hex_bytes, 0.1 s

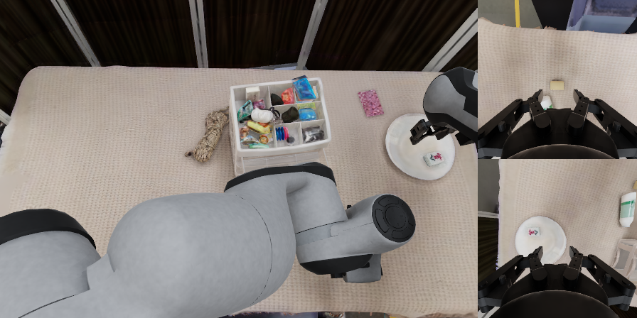R 487 719 334, 0 100 -3, -98 -1 -21, 59. L 230 780 81, 0 100 -1, -100 0 -5, 66. Camera 860, 2 94 35, 100 -2 0

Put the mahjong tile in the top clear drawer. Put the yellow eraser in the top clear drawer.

8307718638047F77E74EC800800800800800800384
